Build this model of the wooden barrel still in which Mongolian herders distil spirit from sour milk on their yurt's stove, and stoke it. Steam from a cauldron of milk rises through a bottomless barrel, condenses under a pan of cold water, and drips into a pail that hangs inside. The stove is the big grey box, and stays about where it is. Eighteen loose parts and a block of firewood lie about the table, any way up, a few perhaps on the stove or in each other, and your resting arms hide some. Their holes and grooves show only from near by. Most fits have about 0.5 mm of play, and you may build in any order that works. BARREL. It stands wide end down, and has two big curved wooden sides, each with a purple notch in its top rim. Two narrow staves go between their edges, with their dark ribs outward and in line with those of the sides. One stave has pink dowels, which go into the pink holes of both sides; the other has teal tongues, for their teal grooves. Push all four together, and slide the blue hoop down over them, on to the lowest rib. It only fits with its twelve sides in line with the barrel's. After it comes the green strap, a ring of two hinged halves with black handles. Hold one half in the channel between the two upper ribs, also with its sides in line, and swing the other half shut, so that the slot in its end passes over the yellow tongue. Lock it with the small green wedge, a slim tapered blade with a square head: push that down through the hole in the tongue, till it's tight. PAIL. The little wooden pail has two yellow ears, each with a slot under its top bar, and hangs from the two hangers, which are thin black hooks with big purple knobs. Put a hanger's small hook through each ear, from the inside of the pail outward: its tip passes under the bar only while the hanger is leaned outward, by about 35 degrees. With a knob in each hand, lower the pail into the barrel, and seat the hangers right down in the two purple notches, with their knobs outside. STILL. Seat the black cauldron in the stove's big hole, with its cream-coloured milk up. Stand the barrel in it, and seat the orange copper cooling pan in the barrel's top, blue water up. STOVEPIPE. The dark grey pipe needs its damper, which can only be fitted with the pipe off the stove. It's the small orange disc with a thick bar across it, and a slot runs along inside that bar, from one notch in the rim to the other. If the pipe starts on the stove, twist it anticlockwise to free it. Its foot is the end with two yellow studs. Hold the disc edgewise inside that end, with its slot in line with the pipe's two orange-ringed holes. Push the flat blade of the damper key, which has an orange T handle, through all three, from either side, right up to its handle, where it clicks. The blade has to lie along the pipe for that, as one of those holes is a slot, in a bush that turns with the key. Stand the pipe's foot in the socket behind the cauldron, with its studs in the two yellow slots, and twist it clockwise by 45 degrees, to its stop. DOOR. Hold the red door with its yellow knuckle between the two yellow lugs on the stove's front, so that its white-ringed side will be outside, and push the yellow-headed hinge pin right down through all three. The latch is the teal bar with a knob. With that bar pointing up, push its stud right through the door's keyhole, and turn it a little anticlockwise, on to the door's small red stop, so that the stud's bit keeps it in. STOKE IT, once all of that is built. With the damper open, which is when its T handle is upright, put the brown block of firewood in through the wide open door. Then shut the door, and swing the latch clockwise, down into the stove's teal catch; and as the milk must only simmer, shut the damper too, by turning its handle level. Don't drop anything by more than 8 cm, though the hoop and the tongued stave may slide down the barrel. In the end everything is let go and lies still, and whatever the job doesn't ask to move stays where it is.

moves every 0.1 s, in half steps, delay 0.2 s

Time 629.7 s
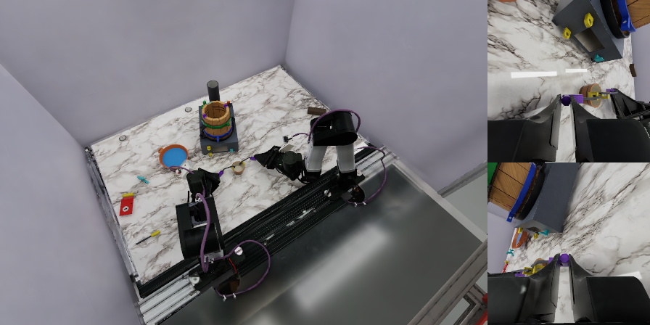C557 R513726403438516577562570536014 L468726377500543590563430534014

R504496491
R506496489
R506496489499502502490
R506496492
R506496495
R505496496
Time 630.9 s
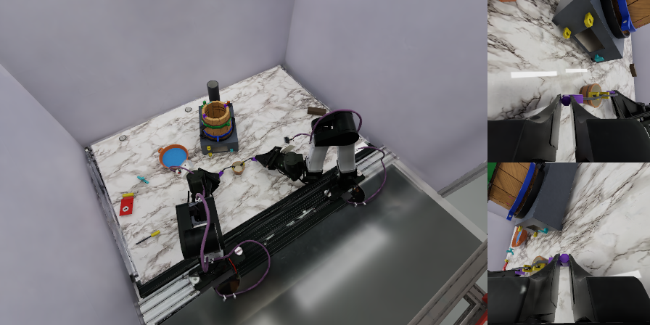C557 R514726402437516576562570536014 L468726377500543590563430534014

R504496505
R503496502
R503496502
R504496505
R504496505
R505496504
R504496501
R506494499
R507494498
R506494499
R504496498
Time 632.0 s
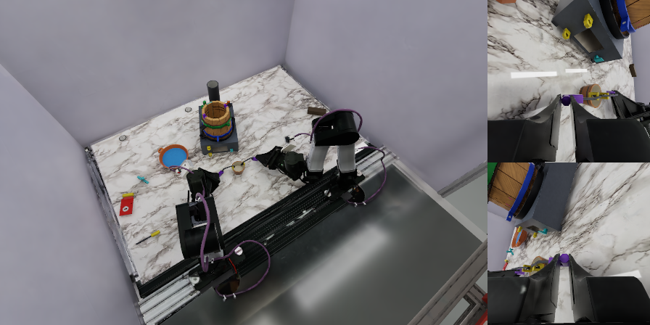C557 R515726402437516576562570536014 L468726378500543590563430533014

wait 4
R503498502
R503498502
hold
hold
hold
R503498500500504500490 L499500502500502500490
R504498498500506500490 L498500503497506500490
R504498495500508500490 L496500505497508500490
R503502490498508499490 L494498505499510502490
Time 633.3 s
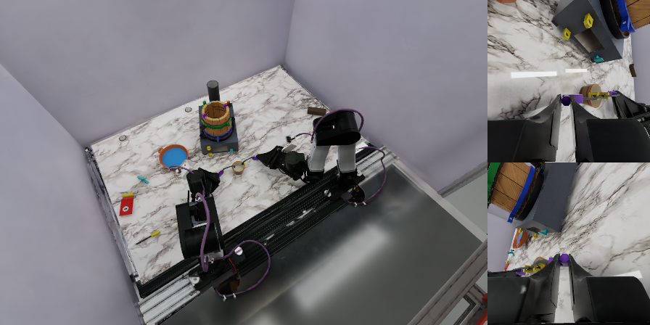C557 R516725402438516577562570535014 L468726378501543590563430534014

R501504488498508499490 L495498504499514502490
R498504489498508499490 L499500502499516502490
R498502493500506497490 L500500500498514503490
R496500495 L500500497498510503490
R496500499 L499500494498508503490
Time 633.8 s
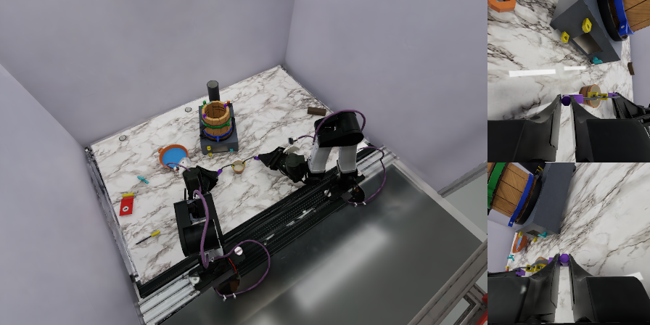C557 R518724401443515581563571531014 L466726379504543590563429531014

R494498498 L498498493498506503490
R494500498 L495496494
R496500499 L495496494
R494494498503498490490 L496490495496504512490
R492488497505498484490 L496482495493502520490
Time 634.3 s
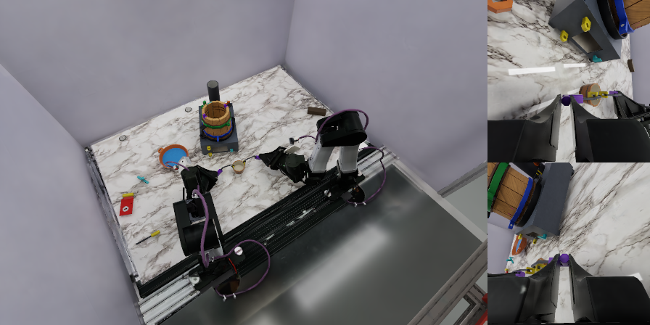C557 R518723402445515582564571530014 L466726379507544589563429530014

R492484494508498476490 L496478495491502526490
R489484494511498471490 L494476495490500530490
R489490494513498465490 L495482494488498533490
R488492493515498464490 L498484493486498532490
R488490493513498462490 L498484493486500532490
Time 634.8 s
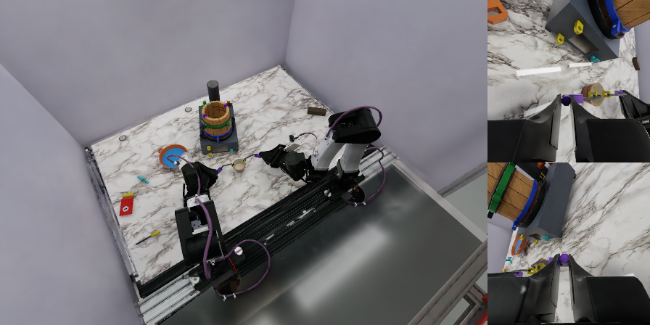C557 R519719402446516582568566532014 L466722380504547588569435531014

R486486492515496464490 L496480495486500532490
R484484491513496465490 L496478495486498532490
R484484491513496465490 L499476494486498532490
R484482491513496465490 L499474494486498532490
R483478490513496465490 L496474495487498530490
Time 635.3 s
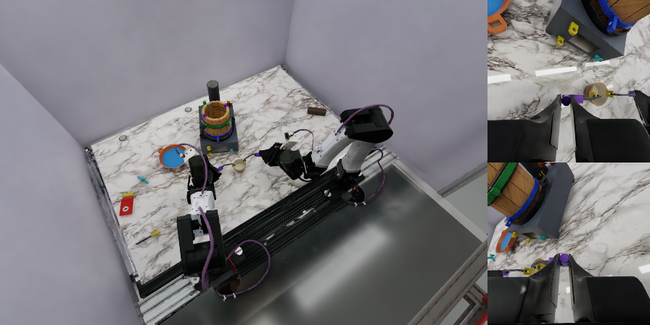C557 R518716402449519584578552535014 L467719380496554584579450536014

R484476491511496471490 L496472495491500526490
R486474492508496476490 L493472492493500520490
R489482494505496484490 L493476492495500514490
R491488496503498490490 L495480494497500510490
R491494496503498492490 L495486494500500507490
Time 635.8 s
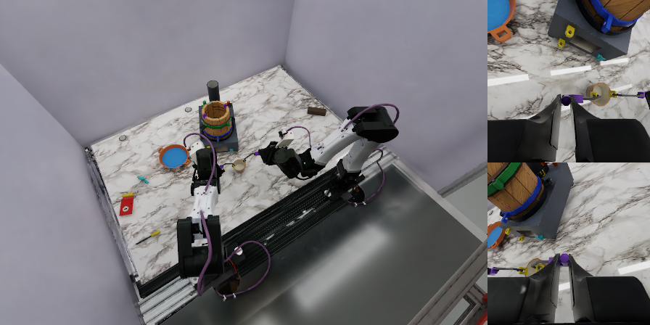C557 R517713401452521585584538538014 L468716380489559580584463539014

R489496494503498492490 L495490494500500507490
R489494494502498494490 L492488494501500508490
R489494494502498494490 L492488494501500508490
R491494496 L492488497502500507490
R496498499 L496492499
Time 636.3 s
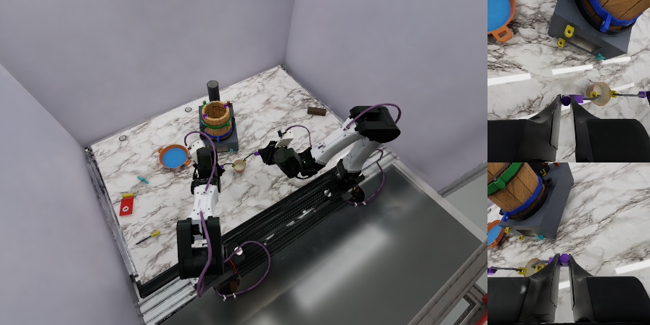C557 R516712401452522585585536539014 L468715380488559580585465539014

hold
hold
hold
R499474504 L499472502
R500444507 L498444503
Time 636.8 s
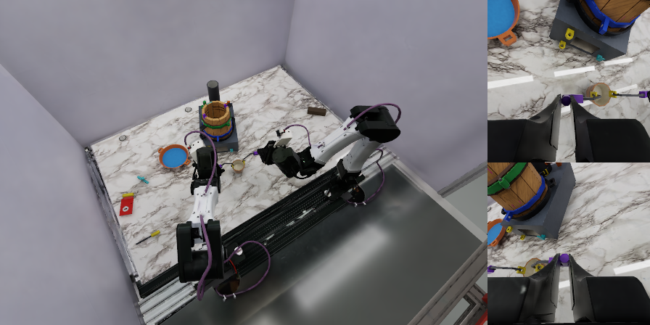C557 R516711400452522585585534540014 L467713379487558580586467539014

R496418512 L494418508
R497402518 L493410510501498498490
R495406524499498502490 L491420508
R493418527 L494432508494498495490
R487424530498492499490 L492436511492498494490
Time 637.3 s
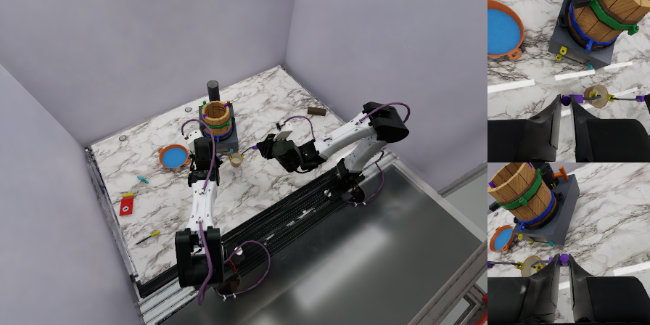C557 R514699401452521585585534540014 L466700382485556582587468538014

R483426530497490498490 L489440514492498494490
R480426530497488498490 L486446519490496493490
R479424532497488498490 L486450519489496494490
R479424532497486498490 L485448521489496494490
R479424532496486499490 L486446522490496493490
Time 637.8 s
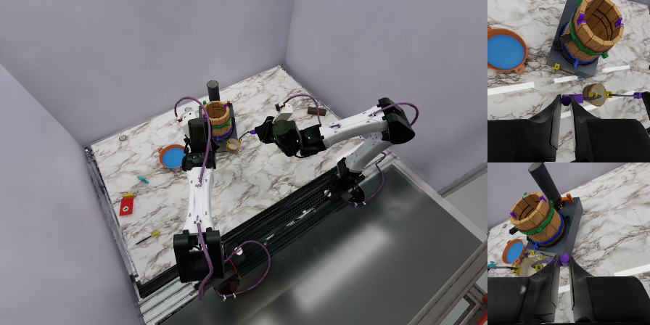C557 R512683408453520586585534539014 L464682386483555582586467539014

R477422531496486499490 L483446522490496493490
R477422531496486499490 L482448521490496493490
R473432537497484498490 L480454527490494493490
R467444545495484496490 L478460533490494493490
R458466556496482495490 L472476544489492494490
